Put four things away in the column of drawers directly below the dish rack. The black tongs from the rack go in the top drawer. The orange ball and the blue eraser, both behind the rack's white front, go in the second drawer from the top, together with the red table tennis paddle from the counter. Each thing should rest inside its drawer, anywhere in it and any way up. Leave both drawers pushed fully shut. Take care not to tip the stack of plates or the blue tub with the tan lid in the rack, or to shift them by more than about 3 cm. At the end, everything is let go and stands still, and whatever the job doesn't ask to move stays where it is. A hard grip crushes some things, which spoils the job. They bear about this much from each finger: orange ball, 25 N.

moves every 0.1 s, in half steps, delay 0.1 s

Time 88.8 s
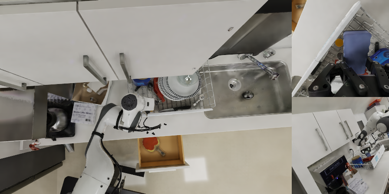C581 R500748277516598508435505576049e446661162

R502504502
hold
hold
hold
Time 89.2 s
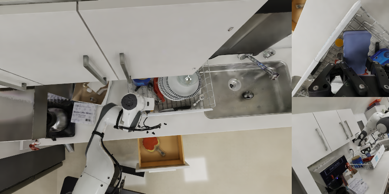C581 R501749278516598507435505576049e446662163

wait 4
R502500470502492500490
R507500440502484502490
R511500412502476502490
R508494389501470504490
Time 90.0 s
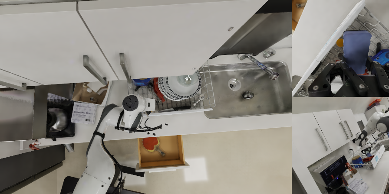C581 R503750276516598508433505574049e446660161

R500490379501468506490
R487488399503474507490
R481492400503474507490
R479500397503472505490
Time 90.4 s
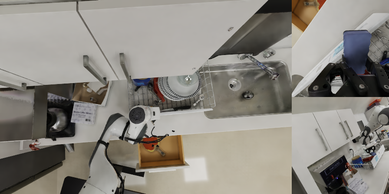C581 R507750263514599508425505566049e447650154

R483506390503468505490
R484504406505474505490
R484506404505474505490
R484510402505472505490
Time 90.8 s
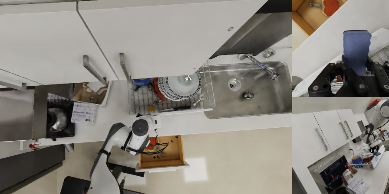C581 R508751251512599509418505556049e448643147

R484516394505468507490
R482512414507474506490
R484516413507474506490
R484520413507474506490
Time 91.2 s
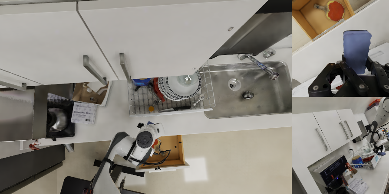C581 R510755239508599509411503546049e449638141

R486528405507470506490
R486522421507476506490
R486526421507476504490
R486530421507476504490
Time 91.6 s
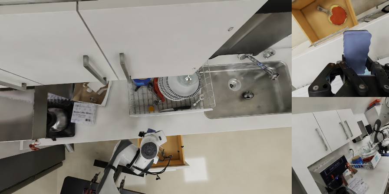C581 R512760228505599510406501535049e451636137

R488538413507472504490
R489528428505478503490
R491534430506478501490
R490540432508478502490
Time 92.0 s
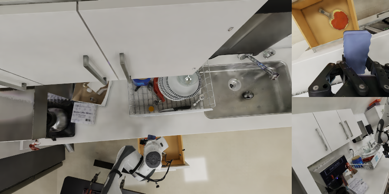C581 R513767218501599510403498525049e454635134

R489550428508476502490
R490540441506482501490
R493550445506484499490
R494562454506484499490
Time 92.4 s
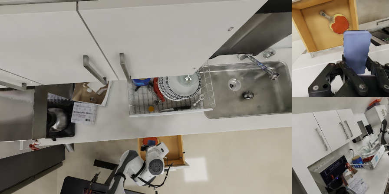C581 R513773210498599511401496516049e456635133

R494576452506482499490
R494564460504486499490
R497572465504488499490
R496576472505490497490
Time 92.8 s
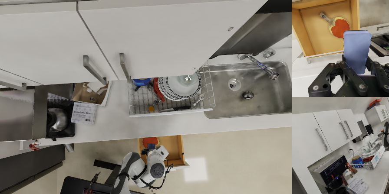C581 R514783203496599511401495509049e461638134

R496586472505490497490
R495570476505492497490
R496574483505494497490
R498578491505496497490
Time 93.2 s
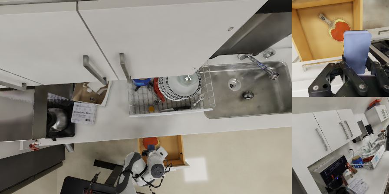C581 R514795200495599511400494505049e466644137

R499586496505496497490
R500570500505496497490
R502576502505498497490
R503582503505498497490
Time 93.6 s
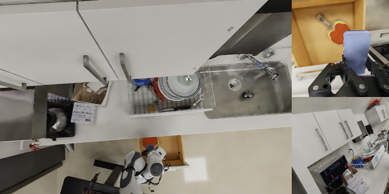C581 R513806198495599511400494504049e471651141

R503590505505498497490
R503574503505498497490
R503578505505498495490
R505582507505498495490
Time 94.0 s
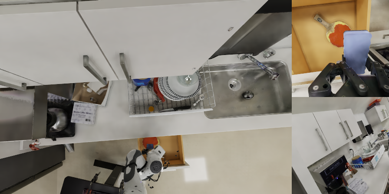C581 R513818198494599510400494504049e476660144

R502590509505498495490
R503572507505498497490
R505576507505498497490
R506580510505498495490
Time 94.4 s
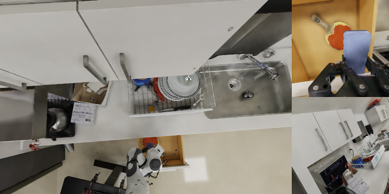C581 R513830199494599511400494504049e480670147

R506588511505498495490
R504572509505496495490
R504578511505496495490
R505582513505496495490
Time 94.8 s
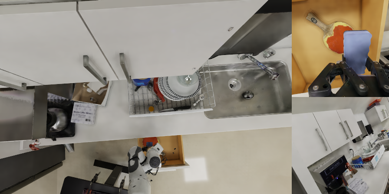C581 R513842199494599511400493505049e482680150

R507590516505496495490
R507572516505496495490
R507578516505496495490
R506582518506498493490
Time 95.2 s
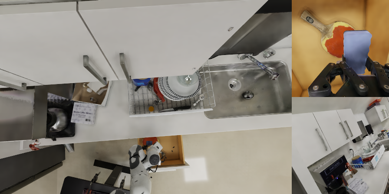C581 R512853200493599511400493504049e483692151

R506590520506498493490
R504574517506498493490
R504576519503498495490
R506572520503498495490
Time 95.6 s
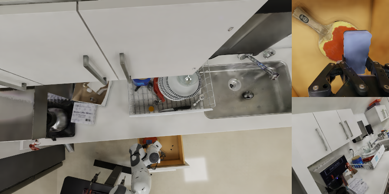C581 R512865201493599511400493504049e484703151

R506566522503498495490
R502560517503498495490
R501548515
R499540512
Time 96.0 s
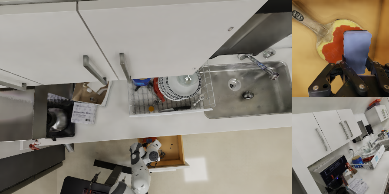C581 R513874203494599512400494503049e483713151

R499532512
R499526512
R499522512
R498520510
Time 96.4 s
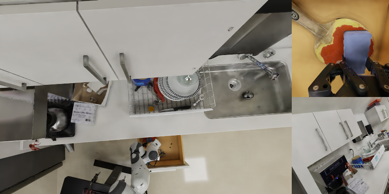C581 R513879204495599513400495503049e481719151

R498520510
R496522507
R497516505
R497510503
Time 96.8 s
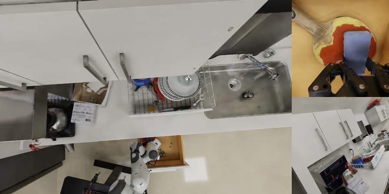C581 R513882204495599513400494503049e481722150

R499504504
R499502504
R497500503
R498500502
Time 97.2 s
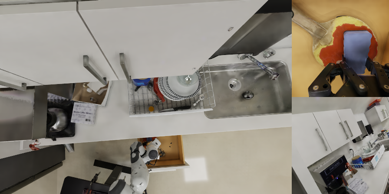C581 R513883205495599514400495503049e480724150

R496500501
hold
hold
R503500497
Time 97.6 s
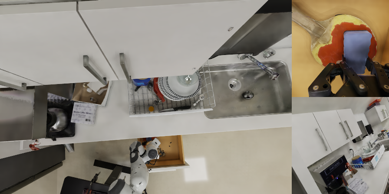C581 R513883205495599513400495503049e480724150

R503498497
hold
hold
hold
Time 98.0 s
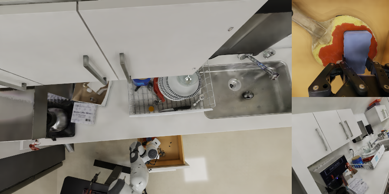C581 R513883205496599513400495503049e479724151

hold
R500498500500500500520
R498498500500500500520
R499466496500500500520
R500434492500500500513
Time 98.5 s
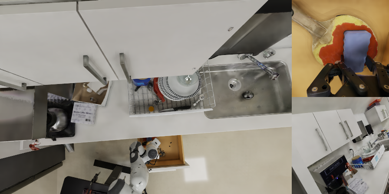C581 R513883205496599513400496503060e480723151

R497388487
R496348483
R491320476497500505500
R486354472496500507500
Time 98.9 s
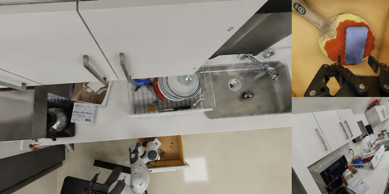C581 R515872206499599514400499503069e481713152

R481350467496500507500
R477346464496500507500
R477332464497500505500
R478318469
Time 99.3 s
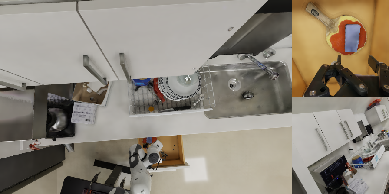C581 R516852204499599513400499503069e483692151

R477358473
R476356470497500505500
R478352471495500505500
R482336471493500503500
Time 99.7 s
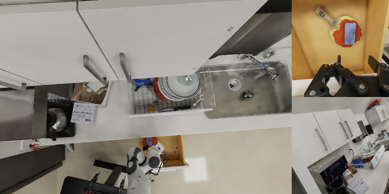C581 R517832203500599514400500504069e480673148

R486320472492500500491
R485362474493500503491
R483360474492500500494
R483356476492500500500
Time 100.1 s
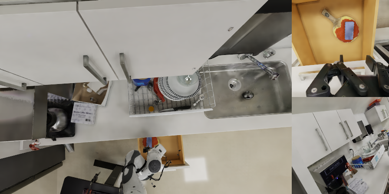C581 R518811203502599513400501505060e474656143

R488342479492500498500
R488326497493500496500
R488320510491500496500
R485328533491502496500
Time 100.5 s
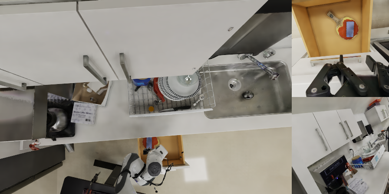C581 R519790203505599511400505505060e464643137

R484342556491502494500
R485378568493502496500
R492412576493502496500
R498438577493502496500
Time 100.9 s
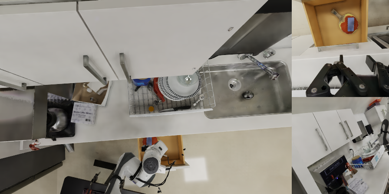C581 R517767212510599509401509507060e454634132

R501462560492502498500
R504474566492500498500
R506482577492500498500
R507484590490500498500
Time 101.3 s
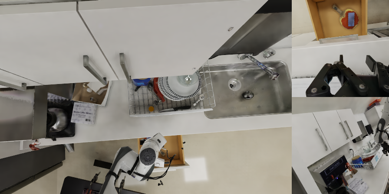C581 R516760222512599508401512508060e452634134

R507488579492500498500
R506490585492500498500
R508490588493500496500
R508488596491502496500
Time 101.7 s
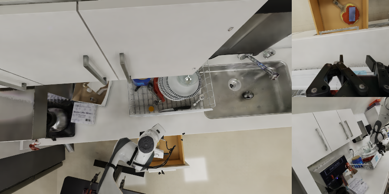C581 R516757234514599506401514508060e452638140

R507490581493500496500
R506492587492500498500
R507496590492500498500
R507494598493500496500
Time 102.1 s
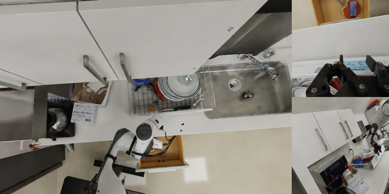C581 R516756246516599505402516509060e452644146

R506496585493500496500
R503502589492500498500
R502506586492500498500
R504508587494500499500
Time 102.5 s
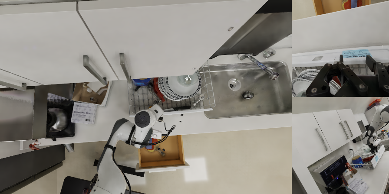C581 R515755258518598503402518509060e453652153

R503508580
R502508564
R503508554
R503506544496500501500
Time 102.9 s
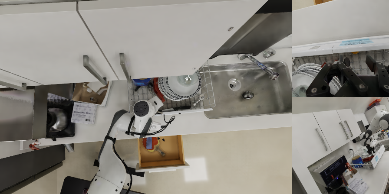C581 R515756268519598502402519509060e454662160

R500504539
R499502534
R498502530
R496502528496498501500
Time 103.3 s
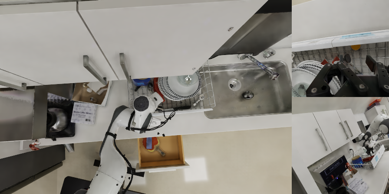C581 R516756272520598502402520510060e455668163

R494502527
R494502525
R496502518
R497502512
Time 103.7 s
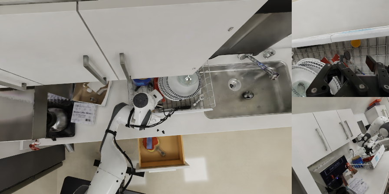C581 R515756276521598501403520509060e455674165

R497500505
hold
R496498499
R496498499
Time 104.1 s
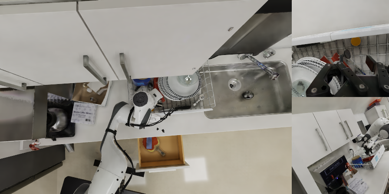C581 R515757277521598501403521509060e455676166

hold
hold
hold
hold
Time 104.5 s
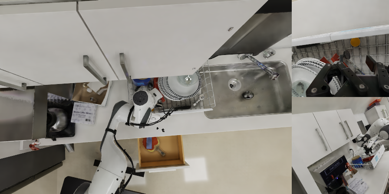C581 R515757277521598500403521509060e455678166

hold
hold
hold
hold
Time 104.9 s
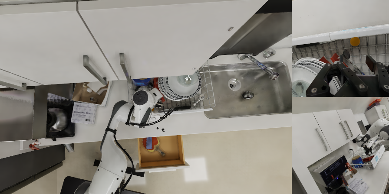C581 R515757277520598500402520509060e455678166

hold
hold
hold
hold
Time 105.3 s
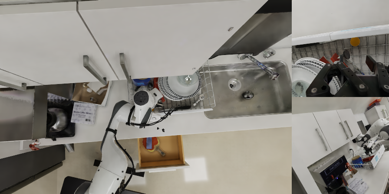C581 R515757277520598500402520508060e456679166

R498524500
R498550500
R498578500
R500596502502498500500
R501598504
R503590505
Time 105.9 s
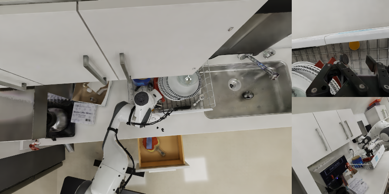C581 R514766276519598499402519507060e456682167

R503584505
R503580507
R503574507
R503570507
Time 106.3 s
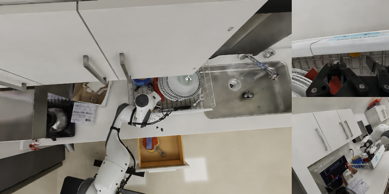C581 R515779275519598498402519507060e456688168

R503558507
R502548509507500497500
R504532509507502497500
R502524509
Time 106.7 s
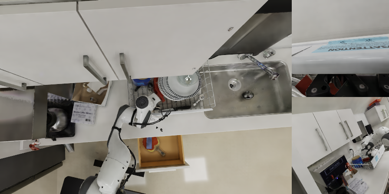C581 R514788275519598499402519506060e457692168

R502514509
R502508509
R502506509504502499480
R502504509504502499480
